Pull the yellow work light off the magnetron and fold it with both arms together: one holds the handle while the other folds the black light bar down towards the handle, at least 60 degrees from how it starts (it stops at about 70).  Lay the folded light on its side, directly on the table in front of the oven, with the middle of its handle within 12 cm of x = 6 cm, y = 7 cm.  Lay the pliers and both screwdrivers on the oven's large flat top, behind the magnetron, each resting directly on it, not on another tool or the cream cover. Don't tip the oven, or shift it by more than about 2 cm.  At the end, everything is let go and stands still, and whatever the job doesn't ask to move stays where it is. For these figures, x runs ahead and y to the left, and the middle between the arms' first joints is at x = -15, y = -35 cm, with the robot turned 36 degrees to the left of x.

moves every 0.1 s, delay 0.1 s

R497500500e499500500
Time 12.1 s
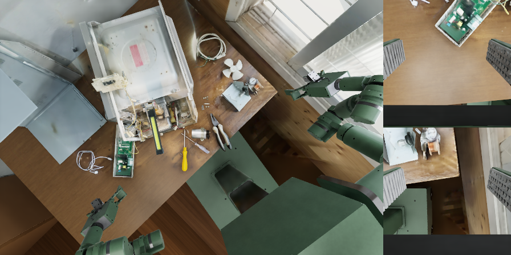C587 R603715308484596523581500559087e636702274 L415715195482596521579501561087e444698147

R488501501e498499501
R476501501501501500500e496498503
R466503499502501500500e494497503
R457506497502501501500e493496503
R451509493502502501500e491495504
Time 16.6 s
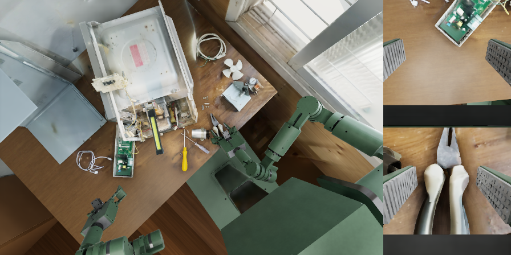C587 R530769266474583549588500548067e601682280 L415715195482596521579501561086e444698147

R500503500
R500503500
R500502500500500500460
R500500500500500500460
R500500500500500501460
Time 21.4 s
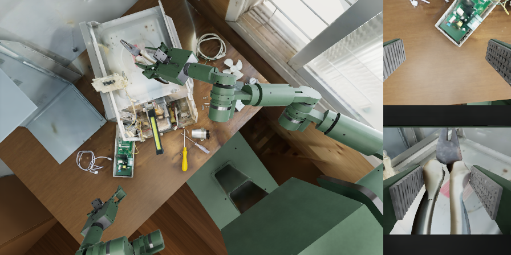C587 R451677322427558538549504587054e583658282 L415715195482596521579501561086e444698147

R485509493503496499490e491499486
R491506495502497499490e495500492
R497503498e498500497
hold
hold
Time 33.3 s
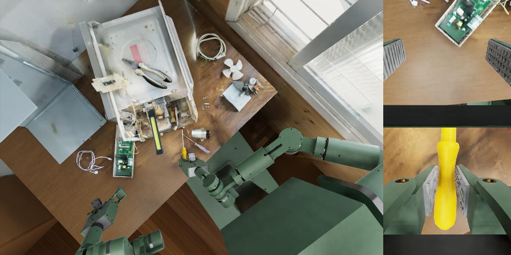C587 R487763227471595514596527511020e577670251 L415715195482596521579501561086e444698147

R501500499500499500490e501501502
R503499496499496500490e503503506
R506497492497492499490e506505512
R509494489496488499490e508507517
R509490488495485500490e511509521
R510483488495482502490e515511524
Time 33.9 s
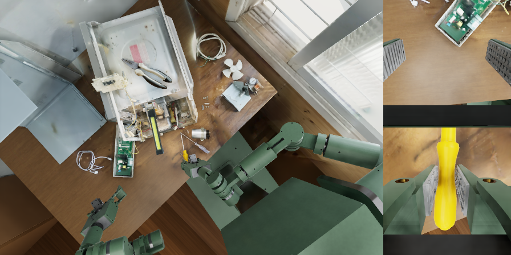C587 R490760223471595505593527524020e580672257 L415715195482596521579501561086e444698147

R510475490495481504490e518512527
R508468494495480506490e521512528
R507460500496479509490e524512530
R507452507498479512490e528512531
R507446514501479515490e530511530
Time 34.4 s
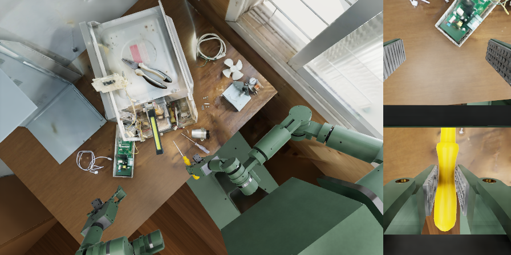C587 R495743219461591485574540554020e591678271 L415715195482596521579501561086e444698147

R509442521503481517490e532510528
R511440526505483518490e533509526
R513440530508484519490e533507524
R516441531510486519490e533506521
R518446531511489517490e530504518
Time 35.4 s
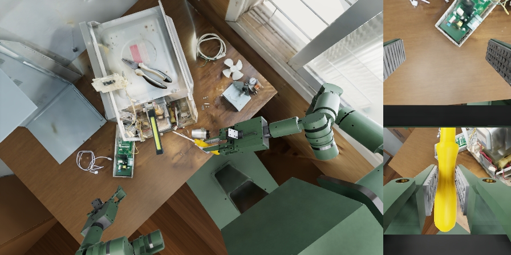C587 R509688245425563480509540591020e620684292 L415715195482596521579501561086e444698147

R503495503e504501501
hold
hold
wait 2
R498499502e499500500
R490496509501502501490e496499499
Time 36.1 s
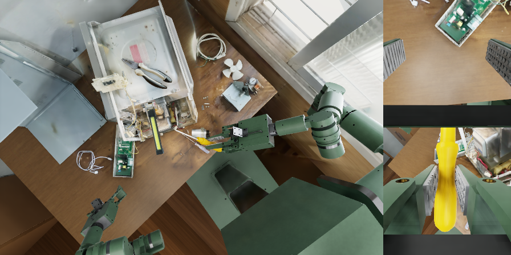C587 R510686247424562481507537592020e621684293 L415715195482596521579501561086e444698147

R480491519501504503490e493498499
R472487528502505504490e490497499
R466485537503507505490e486495498
R461481544503508505490e483494497
R459480550503508505490e479492497
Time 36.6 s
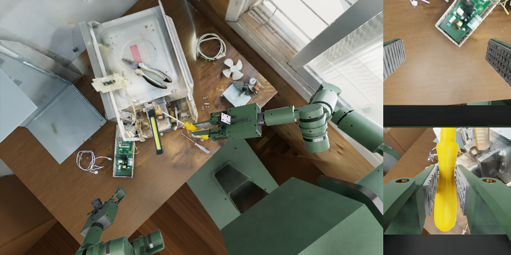C587 R496680262418557491513535593020e616682292 L415715195482596521579501561086e444698147

R458479554504509505490e478491496
R460482558505510504490e477489495
R461483560505509504490e476489494
R464486559505509502490e476488493
R467490558505509501490e474486492
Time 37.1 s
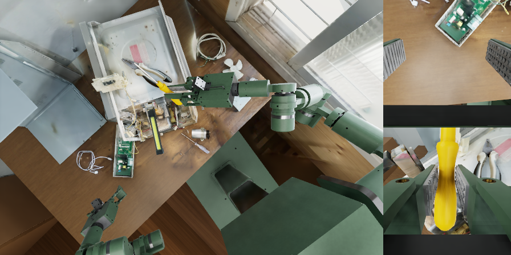C587 R472669297414550512529527592020e603676289 L415715195482596521579501561086e444698147

R471496555505508500490e477487491
R474501551506507499490e477486490
R478506544506506497490e478486489
R481510538505505496490e478485489
R484513530505504495490e481487489
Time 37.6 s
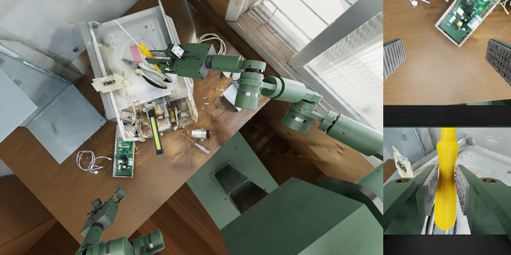C587 R459671324418550528541516590020e591669283 L415715195482596521579501561086e444698147

R486517525505503494490e482487489
R488518518505502494490e485489489
R491518513504501495490e488491490
R493516509504500495490e490492492
R495515506503500495490e491493493
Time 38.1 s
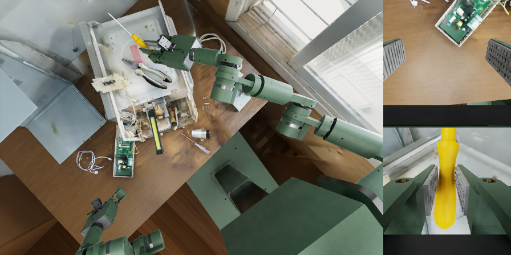C587 R453679333425555536545504589020e583664278 L415715195482596521579501561086e444698147

R496510503502499497490e494495495
R498505501e497498497
R499502500e499499499
hold
hold
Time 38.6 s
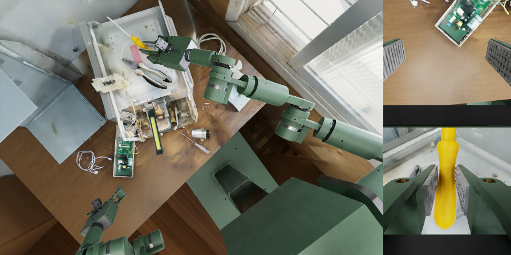C587 R452683334426557536544500590020e581662276 L415715195482596521579501561086e444698147

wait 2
R500506500500500499505
R500512500499500498500
R500514500499500498500
R500514500499500498500e504496508
R501514500499500497500e504494510
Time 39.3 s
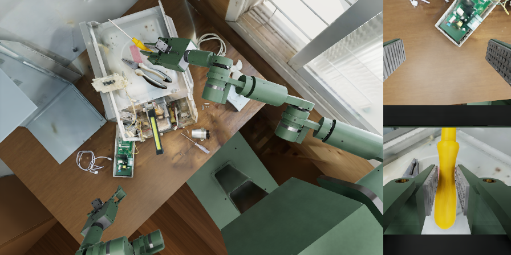C587 R452688334428559536544501590020e581661276 L415715195482596521579501561086e444698147

R502514502
R501514500499500498500
R501514500
R500509500500500498500
R500509500e503495507
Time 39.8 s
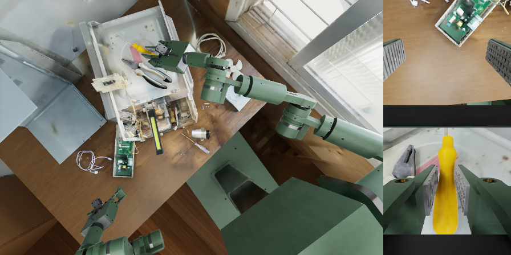C587 R452694334430562535545500590021e582660278 L415715195482596521579501561086e444698147

R500508500e505498509
R502507502
R501506500
R501504500499500500517
R501504500499500500517
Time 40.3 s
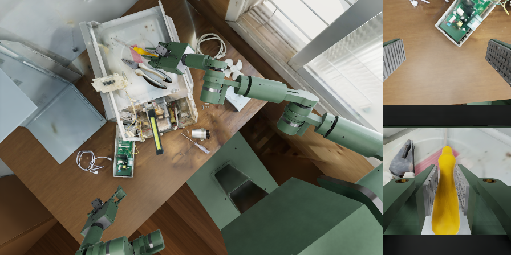C587 R451697334430562535544500590023e582659280 L415715195482596521579501561086e444698147

R501504500500500500513
hold
hold
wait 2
R500494500501500502500
R500487500502500504500
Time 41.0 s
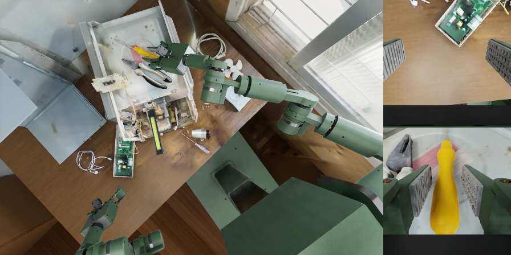C587 R452697334429561535544500590035e583660280 L415715195482596521579501561086e444698147

R500486501502500504500
R500489500502500503500e508502509
R500490500e505498509
R501490501
R500493500
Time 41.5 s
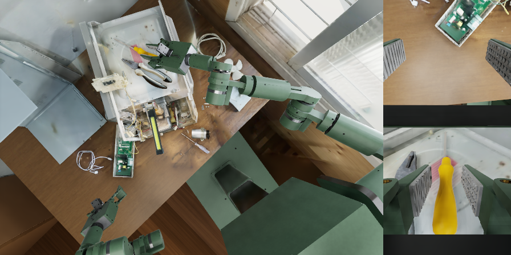C587 R452691334427557537545500590035e586662283 L415715195482596521579501561086e444698147

R500498500
hold
hold
R500499501e501501500
R503496503502501501500e503503502
R506493505505502502500e508507505
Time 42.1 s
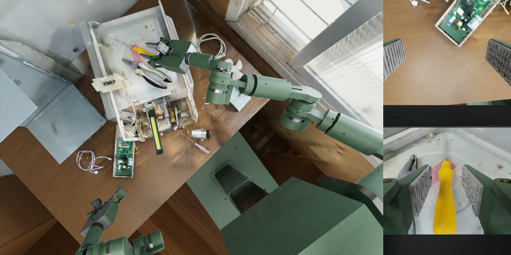C587 R452689334427557537545499589035e587662284 L415715195482596521579501561086e444698147

R508491505507502502500e511509507
R510490502508502503500e514511508
R512490496509502504500e518514509
R513491489510502504500e520515509
R514493480509500505500e522516509
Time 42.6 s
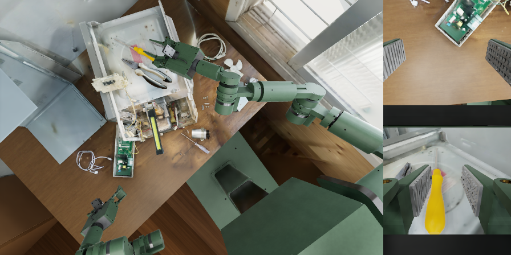C587 R457684334425546548549489587035e594668288 L415715195482596521579501561086e444698147

R515497469508498506500e526519509
R517503458507496506500e528519507
R520507447505494507500e530519507
R523511440502493508500e531518506
R526514434500491507500e531517504
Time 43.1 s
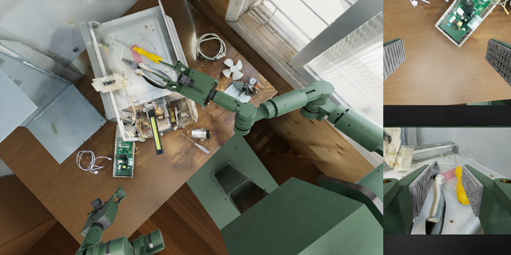C587 R468684308416528546544485589035e610678292 L415715195482596521579501561086e444698147

R529515431497491506500e530515503
R532514430494491507500e529513502
R534512433492490506500e529512501
R534509439492491505500e526510500
R532506449491493504500e522508499
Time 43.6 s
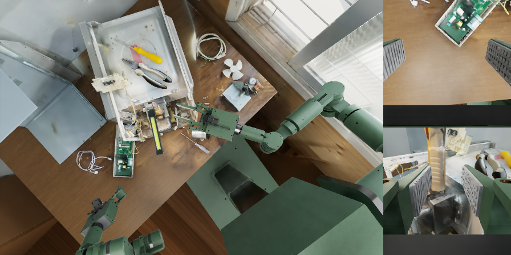C587 R483690274407522529530499596035e624685293 L415715195482596521579501561086e444698147

R527504459492494503500e518506499
R519502472494496502500e513504499
R512501484496498501500e507503499
R505500494e503501500
hold
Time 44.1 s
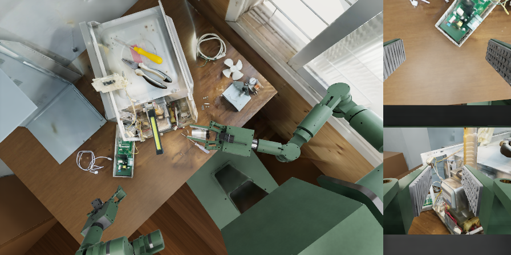C587 R494691258404520519522511597035e631687292 L415715195482596521579501561086e444698147

hold
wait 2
R500524495499501496500e496503495
R504583481496503485500e486512483
R517634464495506475500e477519468
R534643455498507473500e474521459
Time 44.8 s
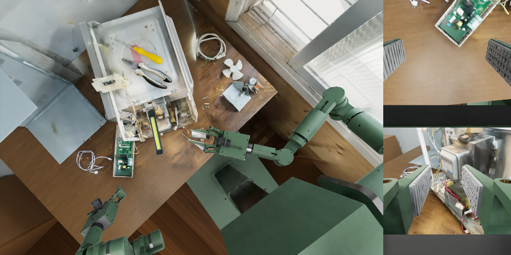C587 R496717253410536522528510596035e628690288 L415715195482596521579501561086e444698147

R540619458502505478500e477518460
R529570473503503487500e486511472
R512524489501501495500e494504488
R502504497
hold
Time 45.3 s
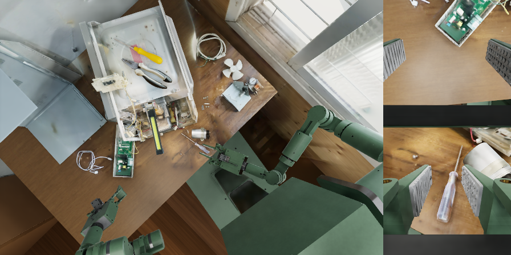C587 R510758239425559529536500593035e620697274 L415715195482596521579501561086e444698147

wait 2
R500506501501500500505
R499512501501500500505
R499514500500500500505
R500513500
R500512501
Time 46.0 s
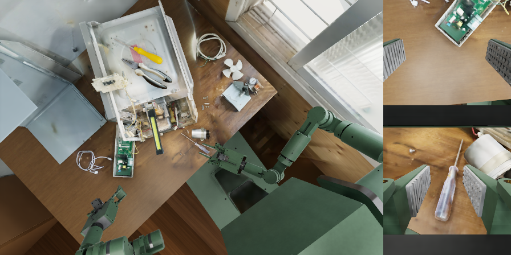C587 R510764239425559529536500593039e619697273 L415715195482596521579501561086e444698147

R500511501
R500506500
R500505500
R500507500
R500505500
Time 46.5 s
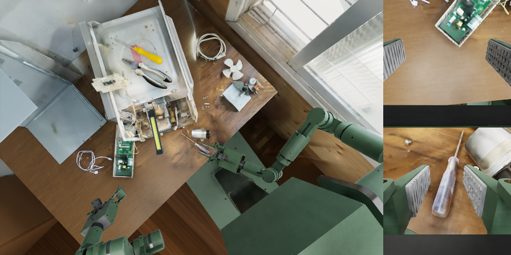C587 R509768239425559529536500593039e620698272 L415715195482596521579501561086e444698147

R500502499
R500503499
R500502500500500500460
R500500500500500500460
R500500500500500500472
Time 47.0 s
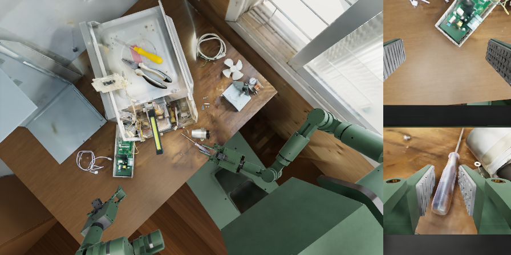C587 R509769239425559529536500593018e620698271 L415715195482596521579501561086e444698147

R500500500500500500482
R500500500500500500482
R500500500500500500482
R500494500
R500488500
R500486500
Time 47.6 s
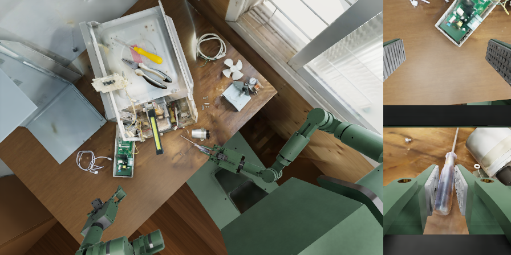C587 R509767239425559529536500593018e620698272 L415715195482596521579501561086e444698147

R500486500
R500488500
R500494500
hold
hold
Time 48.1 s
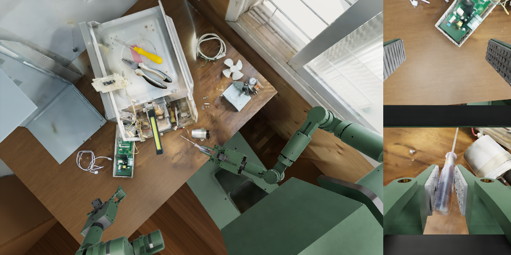C587 R510762239425559529536500593018e621697274 L415715195482596521579501561086e444698147

hold
R498494498499499501490e504500502
R493476493496495503490e514501507
R487449493494491508490e527501513
R483417501495489514490e539500517
R485386515499488520490e547498518
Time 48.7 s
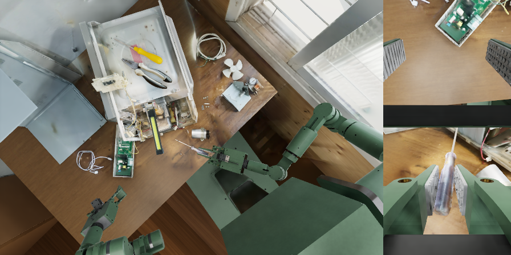C587 R505745236417553517525508596018e628697277 L415715195482596521579501561086e444698147

R494361529505489526490e551495517
R508353537512492528490e550493515
R521361536515495526490e544491511
R527389527515497521490e535492507
R520435515510499513490e521494504
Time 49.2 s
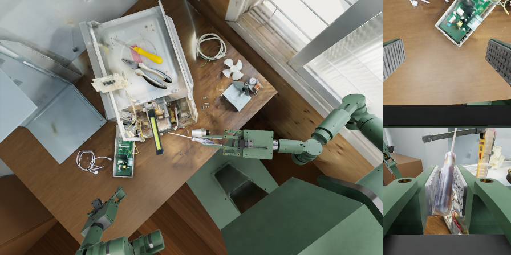C587 R509667252400503506505494600018e652695285 L415715195482596521579501561086e444698147

R509478507503500504490e508498502
R502497501
hold
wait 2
R498502503501501500490e498500500
R492506510502502499490e494500501
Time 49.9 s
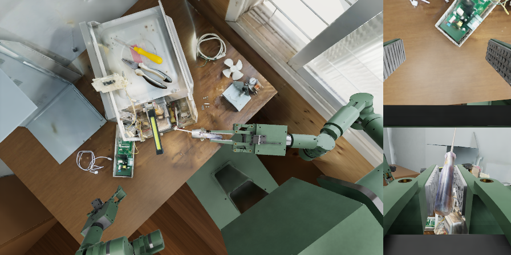C587 R511661254400499506506491599018e655693286 L415715195482596521579501561086e444698147

R484512519503503497490e488500503
R476517529504505495490e482499505
R471520540505507494490e477498506
R467520549506508493490e474496507
R465520557505509492490e471494508
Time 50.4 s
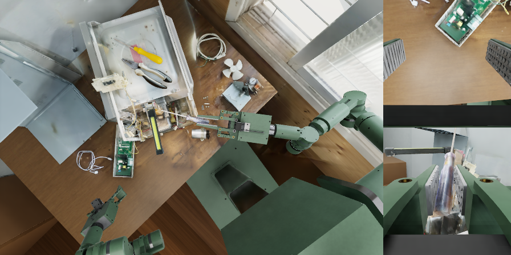C587 R499670270401507515514483598017e648693288 L415715195482596521579501561086e444698147

R463518566504510492490e468492509
R464516571503510492490e466490508
R467514573501510491490e464487508
R470512573499511491490e462484507
R472508570497510491490e461482506
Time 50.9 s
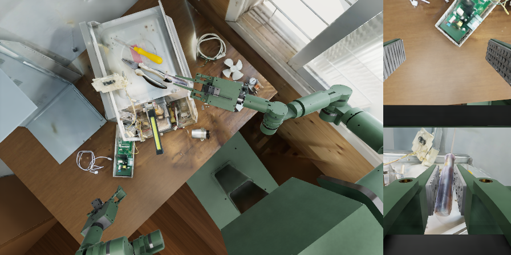C587 R479681311410524536530474592017e627686292 L415715195482596521579501561086e444698147

R475506564495509492490e461480505
R478505555493508493490e463478503
R482506545491506493490e465478501
R483505536490504494490e466477500
R484505526490503494490e469476499
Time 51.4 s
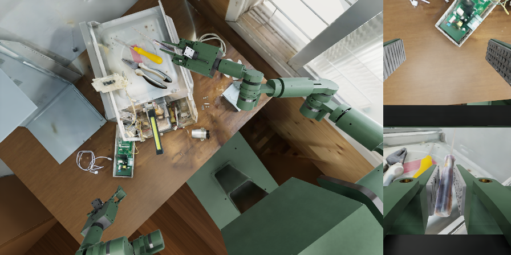C587 R468686340420543542539482591016e608675294 L415715195482596521579501561086e444698147

R485505517490502495490e471476497
R486505508490501496490e475478496
R487505502490500497490e479480496
R489503498491499498490e482483496
R492502497493499498490e487487496
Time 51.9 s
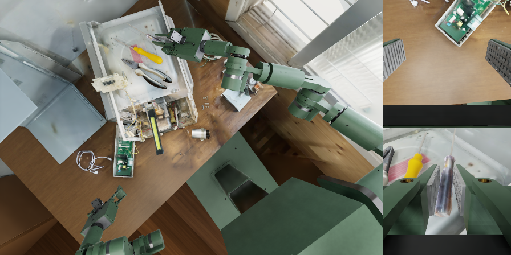C587 R461689344425555535539495592016e596665292 L415715195482596521579501561086e444698147

R493502496495500499490e490490497
R496500497e495495498
Re498498499
hold
hold
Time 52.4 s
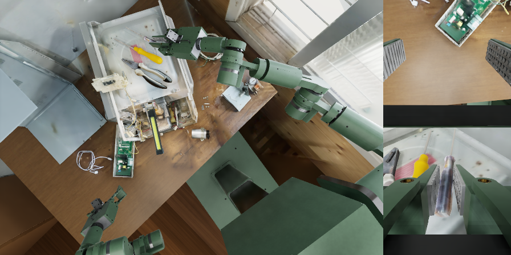C587 R459690343425558532539500592016e593661291 L415715195482596521579501561086e444698147

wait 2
R500506500
R500512500
R500514499
R500511499e505497506
R500509500e505495508
R501508502
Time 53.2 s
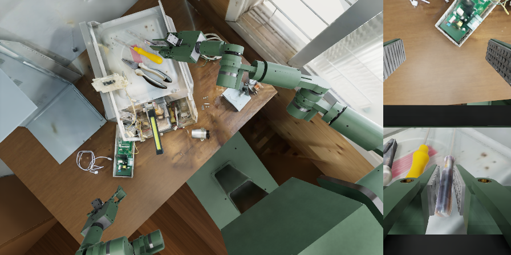C587 R459696343425558532539500592016e594662292 L415715195482596521579501561086e444698147

R500506500
R501505500
R501503500500500499519
R500502500499500499519e501496504
R500502500500500500517e502497504
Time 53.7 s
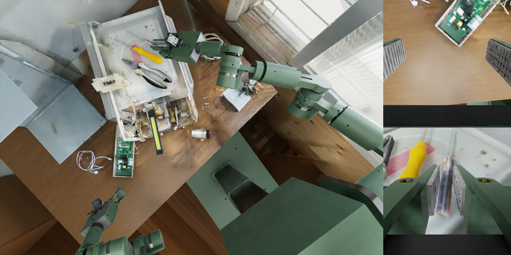C587 R459697343425559531539500592022e594662292 L415715195482596521579501561086e444698147

R501500501500500500506
hold
hold
hold
R500494500
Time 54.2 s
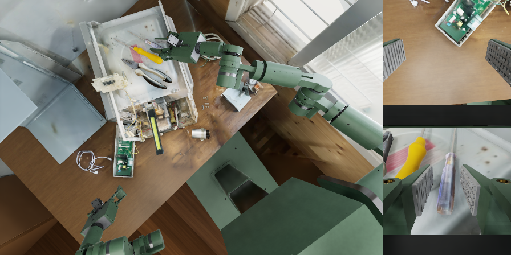C587 R459698343426559531539500592032e595661293 L415715195482596521579501561086e444698147

R500488500
R500486500
R500487500
R500488500500500500523
R500489500500500500523
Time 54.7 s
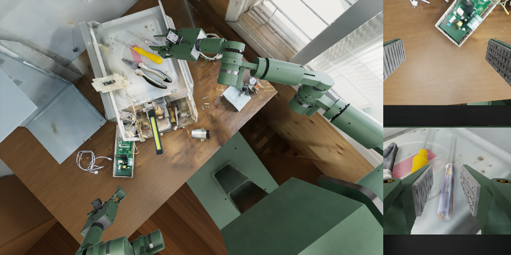C587 R459692343426559531539500592035e594659294 L415715195482596521579501561086e444698147

R500493500500500501517
R500498500e503496504
Re502495504
hold
hold
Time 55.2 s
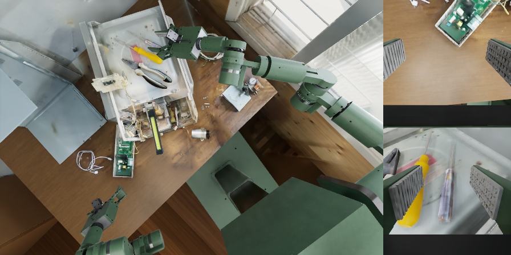C587 R459690343425558531539500592055e595657296 L415715195482596521579501561086e444698147

hold
hold
hold
hold
hold
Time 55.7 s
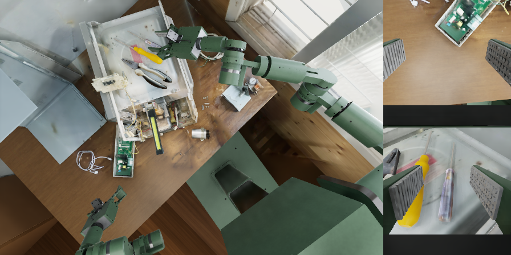C587 R459690343425559531539500592055e597658297 L415715195482596521579501561086e444698147

R499499497500499500500e501500501
R500496489501496502500e509504505
R502493477502492504500e519510510
R506494466502489505500e527514513
R510496456502487506500e532516514
R515499447501486505500e535516513
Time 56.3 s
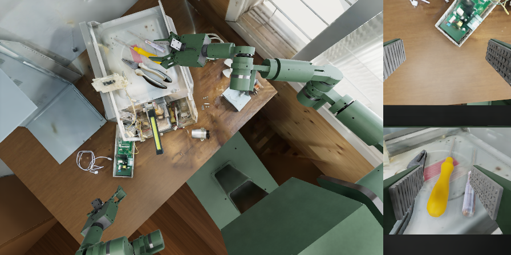C587 R460686330418552522525500597055e604661300 L415715195482596521579501561086e444698147

R521503446500487504500e535514511
R522503446500488504500e533513509
R520504455500490502500e526509506
R513504472499494501500e515505503
R506502491e506502501
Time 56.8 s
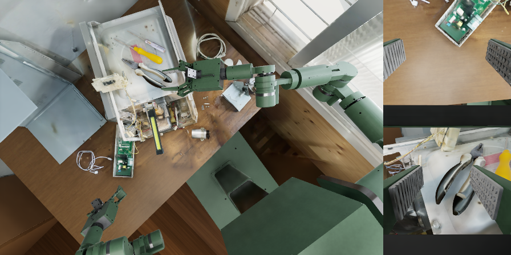C587 R471687302411546502503501600055e620668305 L415715195482596521579501561086e444698147

R502501499
hold
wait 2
R500502479501495501500e503500501
R503507437502486504500e509501502
R507509431501485504500e510501502
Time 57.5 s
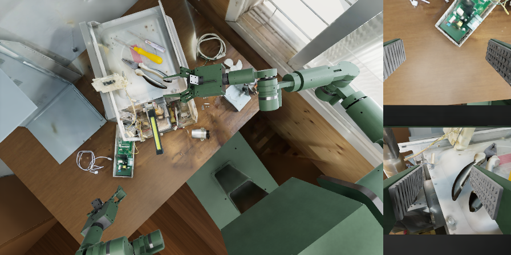C587 R471688293410544496496501600055e621668306 L415715195482596521579501561086e444698147

R506507467500493501500e505500501
R502502495
hold
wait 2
R495504500500500503500
R491508499499500506500
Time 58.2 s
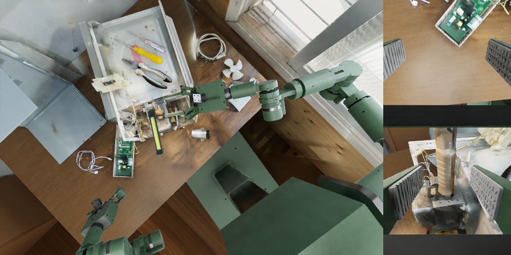C587 R472690281410541488486500599055e624669306 L415715195482596521579501561086e444698147

R491511498499500506500
R490510498499500506500e501506496
R490510498499500506500e500503498
R493510500500500505500
R492508498
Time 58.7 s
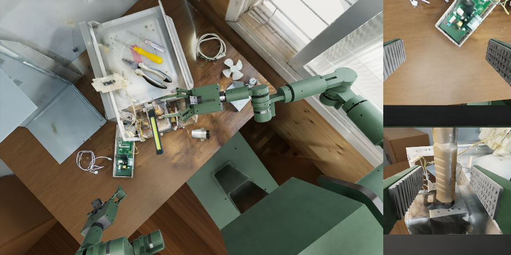C587 R467694280405530487486500599055e624674302 L415715195482596521579501561086e444698147

R490507498
R490506498e490494501
R492505498e491493502
R493505500
R494503499
